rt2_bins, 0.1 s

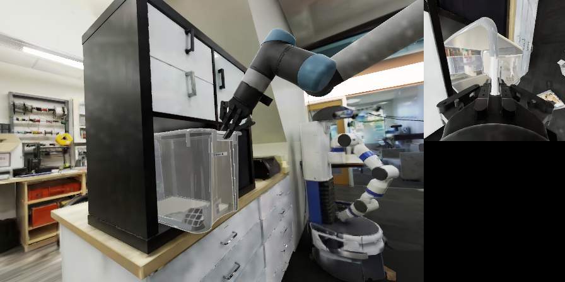R 666 42 328, 64 -2 -77, -76 3 -64, 15. Camera 398 527 281, 55 -83 4, -83 -55 -6

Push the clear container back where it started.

0 132 128 128 128 128 128 255
